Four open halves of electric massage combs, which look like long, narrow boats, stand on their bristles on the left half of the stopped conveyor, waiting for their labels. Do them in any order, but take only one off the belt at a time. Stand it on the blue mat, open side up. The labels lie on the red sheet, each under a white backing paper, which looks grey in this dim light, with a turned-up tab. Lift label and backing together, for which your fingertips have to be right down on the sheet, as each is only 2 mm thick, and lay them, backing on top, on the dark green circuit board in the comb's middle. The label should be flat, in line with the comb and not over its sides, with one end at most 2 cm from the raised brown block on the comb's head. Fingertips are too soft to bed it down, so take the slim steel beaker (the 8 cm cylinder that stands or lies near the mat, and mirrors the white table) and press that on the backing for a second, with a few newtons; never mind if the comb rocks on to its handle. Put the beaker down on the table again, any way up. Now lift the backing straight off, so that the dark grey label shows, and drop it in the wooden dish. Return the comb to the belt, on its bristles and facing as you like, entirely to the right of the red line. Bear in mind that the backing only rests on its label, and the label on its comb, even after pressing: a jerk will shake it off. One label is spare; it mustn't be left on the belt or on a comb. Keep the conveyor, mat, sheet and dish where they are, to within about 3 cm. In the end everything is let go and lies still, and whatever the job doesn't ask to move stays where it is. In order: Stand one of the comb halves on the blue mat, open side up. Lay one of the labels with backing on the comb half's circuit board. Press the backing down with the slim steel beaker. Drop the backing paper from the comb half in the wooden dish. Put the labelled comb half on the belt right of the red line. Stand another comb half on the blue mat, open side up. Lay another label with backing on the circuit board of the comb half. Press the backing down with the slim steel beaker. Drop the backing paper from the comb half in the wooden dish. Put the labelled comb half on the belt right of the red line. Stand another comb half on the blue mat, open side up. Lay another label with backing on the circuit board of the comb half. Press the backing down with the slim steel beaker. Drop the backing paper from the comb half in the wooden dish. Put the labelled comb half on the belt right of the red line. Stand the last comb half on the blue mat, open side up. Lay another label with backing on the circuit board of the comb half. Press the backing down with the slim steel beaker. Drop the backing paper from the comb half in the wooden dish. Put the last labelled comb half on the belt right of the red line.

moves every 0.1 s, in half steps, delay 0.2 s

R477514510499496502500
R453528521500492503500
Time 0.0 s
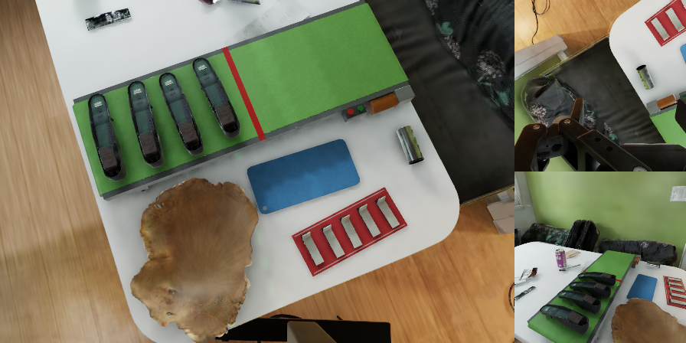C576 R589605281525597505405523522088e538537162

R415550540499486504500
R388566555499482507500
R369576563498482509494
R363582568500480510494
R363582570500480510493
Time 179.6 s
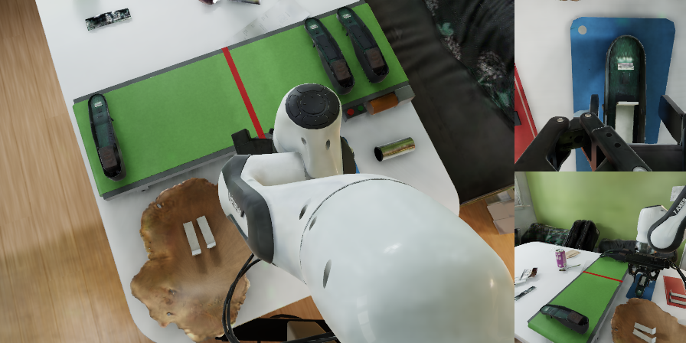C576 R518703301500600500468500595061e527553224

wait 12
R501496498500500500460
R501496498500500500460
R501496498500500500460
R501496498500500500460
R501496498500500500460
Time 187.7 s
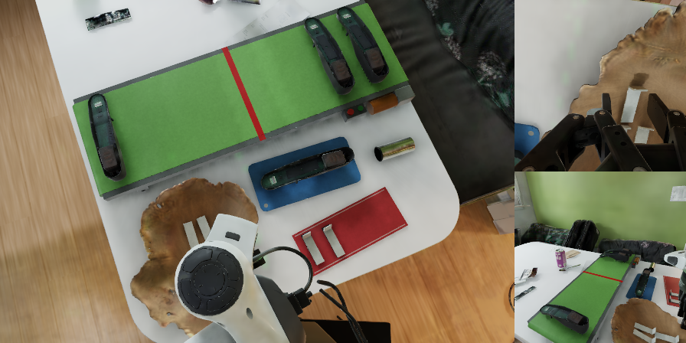C576 R491692250500600500414500449045e530538191

R601492623498422499510
R596496627498420499505
R595502628497420498511
R594506630497420498506
R595508631497420498511
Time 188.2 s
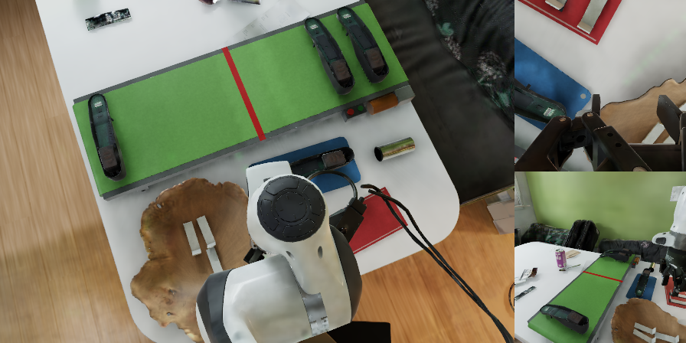C576 R510686270499600501448501414059e535538193

R596508634497420498505
R597510635496422499509
R597510635496422499505
R589526626496426499509
R579542616496432499505
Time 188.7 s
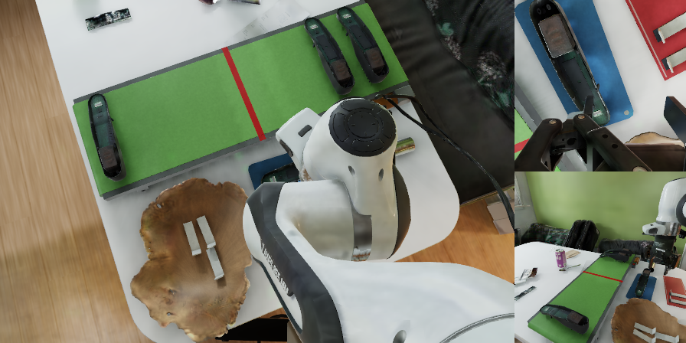C576 R529683291500600502498502400072e537540203

R553564585496454499500
R528578558496474499500
R507568536496488499500
R498550529
R497530526
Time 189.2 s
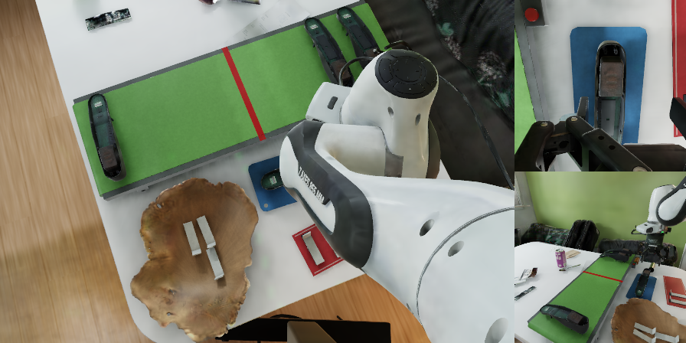C576 R542688305501600500531500405080e538546215

R500520526
R501516524
R501516521
R501516518
R503514512
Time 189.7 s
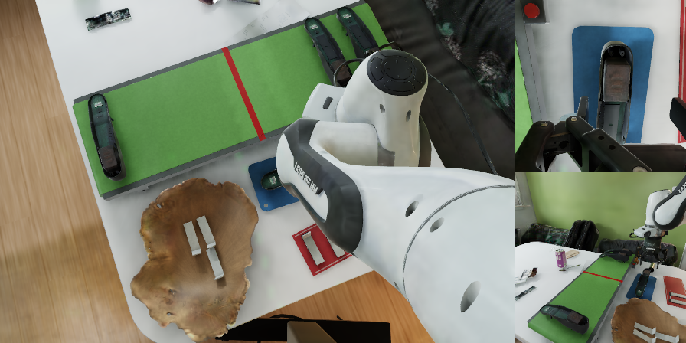C576 R541691306501600499532499405080e537548218

R501510508
R500504503
hold
R498496499
R498496499
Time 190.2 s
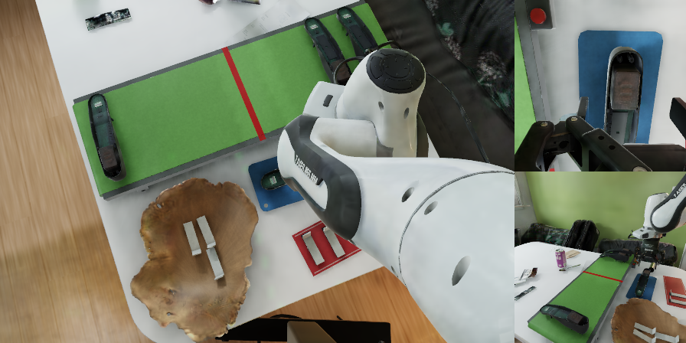C576 R541693308501600499532499405080e538550221

R500496497
R500496497
R500496497
R500496497
R500496497
R500496497
R500496497
R500496497
R500496497
R501498496
R499498494
R499500494
R499500494
R501516493
R502532494
R502552497
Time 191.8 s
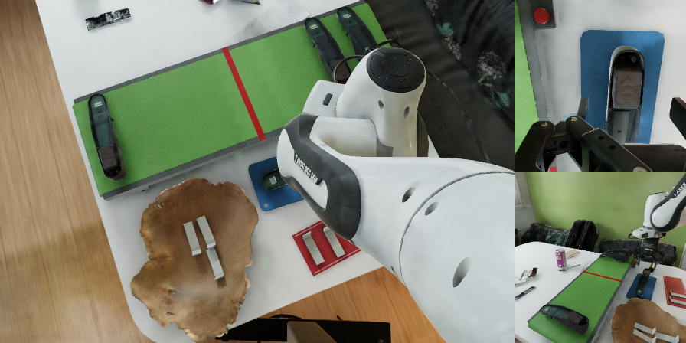C576 R541693309501600500532500405080e538550221

R502568504
R502576507
R503578510
R503560512502498501490
R502540514502498501490
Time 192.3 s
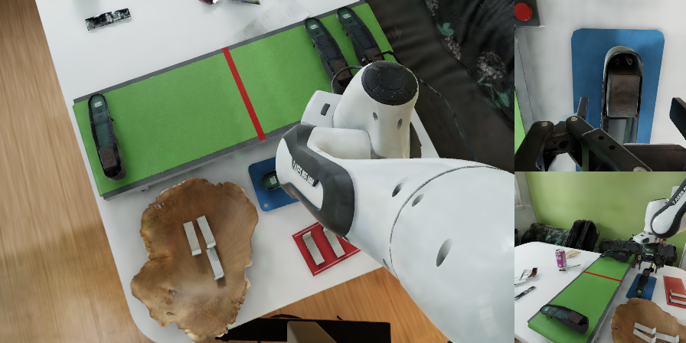C576 R541700306501600499532499405080e538552224

R502522517502498501482
R502512520502500501491
R500510520503500500460
R501510518503500500460
R500512516500500500460
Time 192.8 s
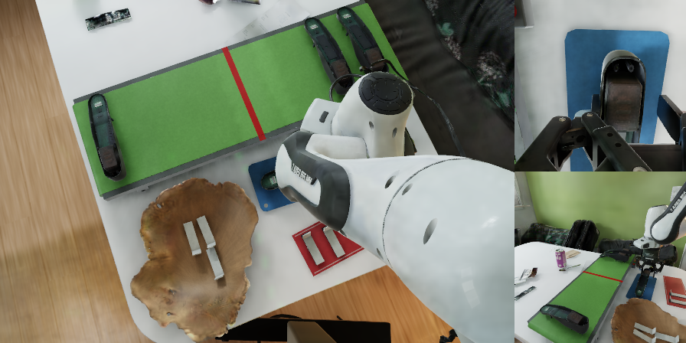C576 R541704306500600499532499405058e538554227

R500512510500500500460
R502510504500500500460
R502510501498500499460
R502492501498500499460
R502476501
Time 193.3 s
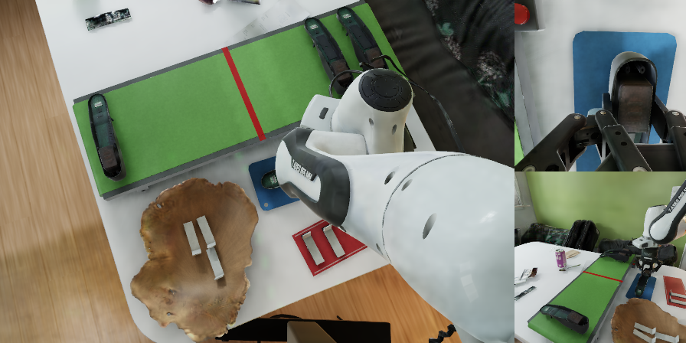C576 R541704308500600500532500405040e538555228

R501442498
R502408497
R502382494498520499490
R504366488498540499490
R504366485498558499490
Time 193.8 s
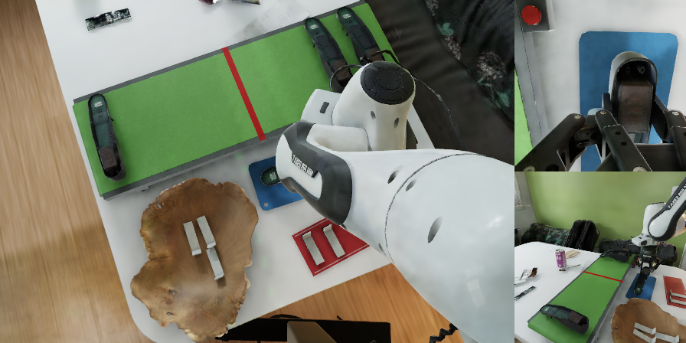C576 R541700310499600500532500405040e538553226

R504372482497568498490
R496390492497572498490
R492404504497574498490
R485428526497576495490
R479446542495576496490
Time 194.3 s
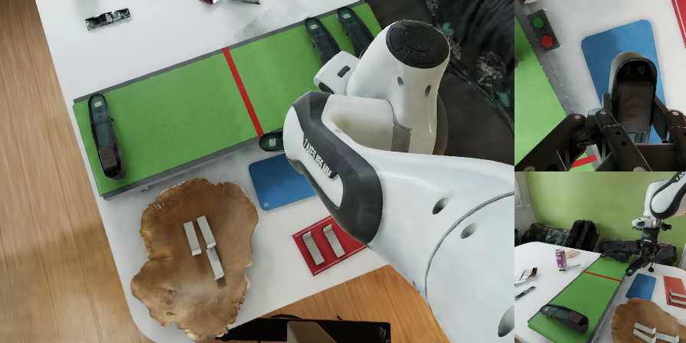C576 R541681312498600501497501400040e539546216

R475464561495576496490
R475478577495576496490
R475490587495578496490
R473496593495578496490
R470496596495578496490
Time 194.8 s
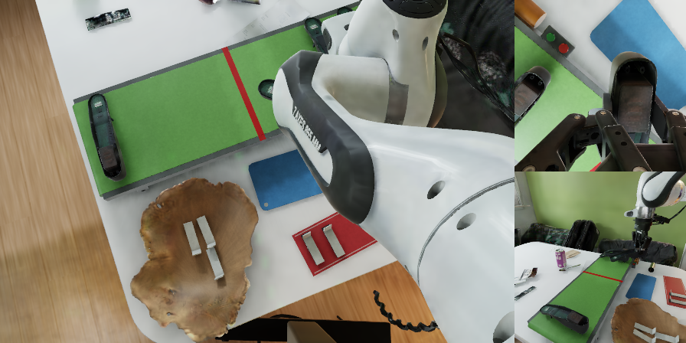C576 R536673322498600502452500412040e537548218

R469494598495578496490
R470496593495578496490
R472500587495578496490
R480526568495558496490
R487552549495536496490
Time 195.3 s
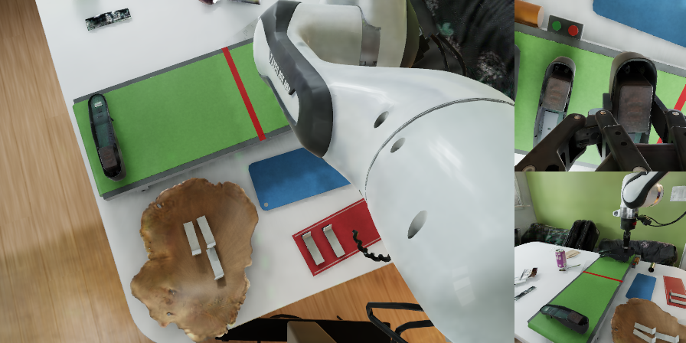C576 R530674339498600501417499444040e533557229

R495564529495520496490
R500564516497512495490
R501552511501508496490
R501540511501508496490
R499524507502506497490
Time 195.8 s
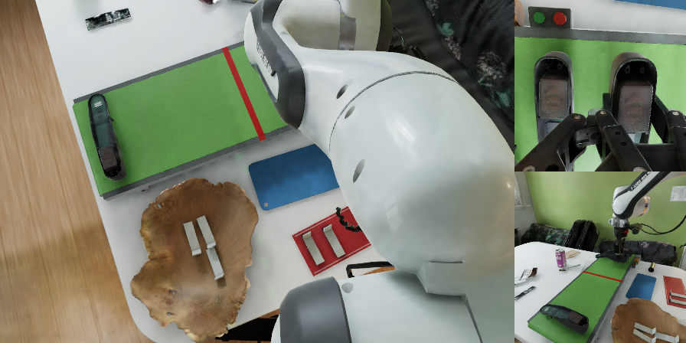C576 R528686345499600499409498459040e530566238

R498514509502506497490
R497506508502506497490
R497504508
R497502508
R497502508
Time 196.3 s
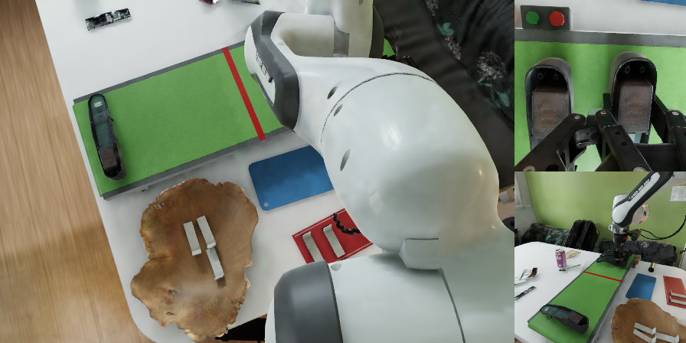C576 R529693345499600499408499460040e530570241

R497502508
R497502508
R497502508
R497502508
R497502508
R497502508
R497502508501504498516
R497502508501504498516
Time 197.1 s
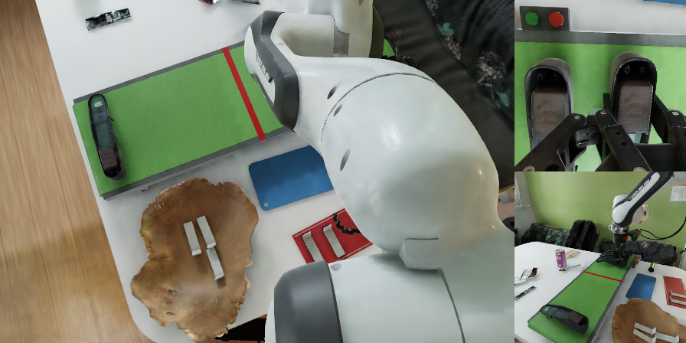C576 R529693345499600499408499461040e530570241

R497502508501504498516
R496500505501504498511
R496474502
R497450500
R480416490
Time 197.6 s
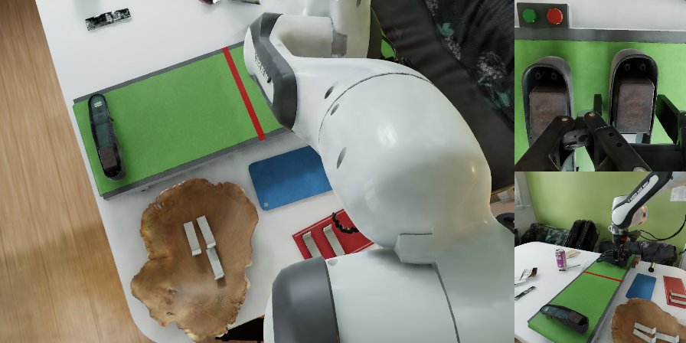C576 R528694346499600500408499462056e529571241

R467388474
R424398445
R389418425
R365448404494498495500
R355470393494498495500
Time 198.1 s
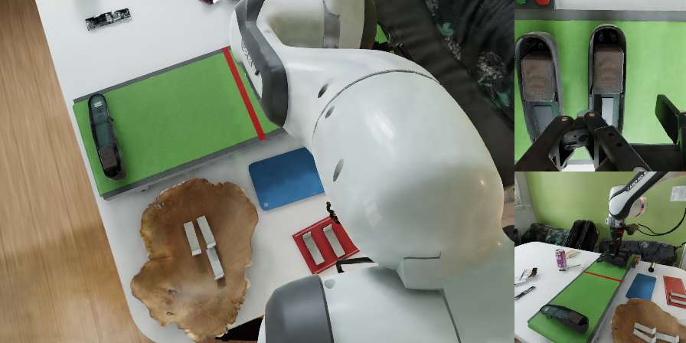C576 R520682348498600502407499463056e527567238

R357480390494498495500
R366480395497500495500
R373478400
R373476405
R372476407
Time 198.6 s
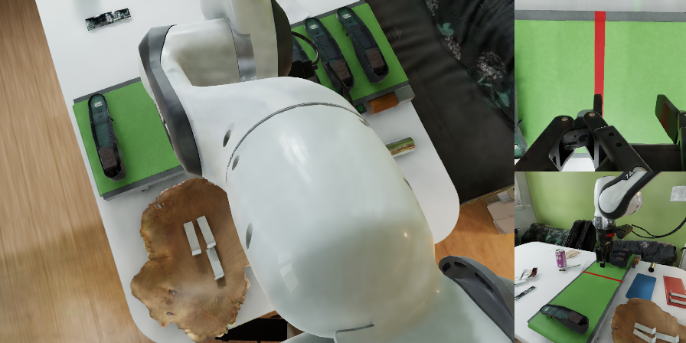C576 R488679334498600500407498463056e518562231

R373476410
R373476413501500496505
R374476414501500496505
R374476418
R371476424
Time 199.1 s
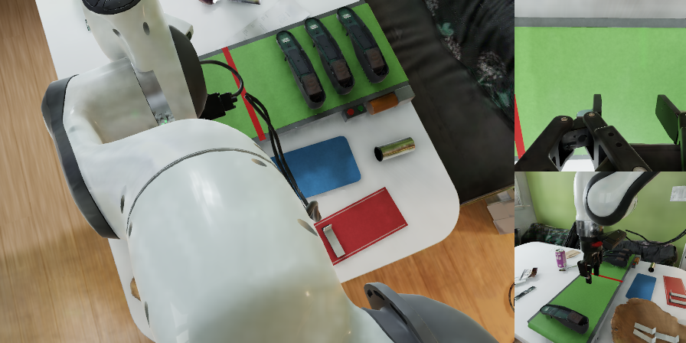C576 R458678320498600499407498463059e510560225

R380490433501500493500
R391508442501500493500
R432534464499500492500
R470550484499498492500
R500540500499498492500
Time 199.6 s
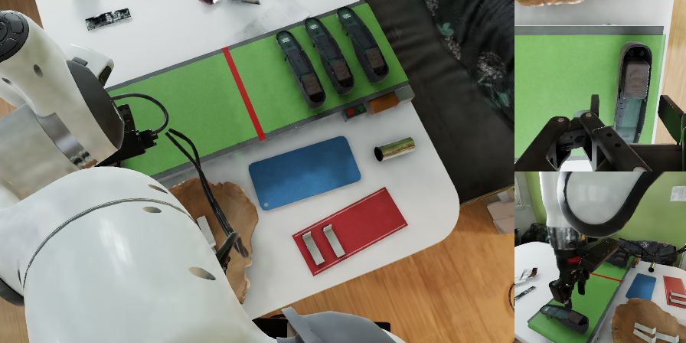C576 R430676305497600500407497464061e503562221

R514520508501498493500
R513502510
R514490508
R513488506
R515490504
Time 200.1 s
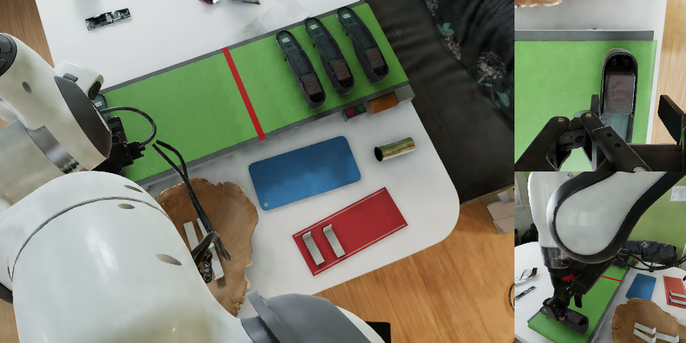C576 R427683304498600499407498464061e499566223

R514492501
R512494497
R509494495
R508494493
R505494494
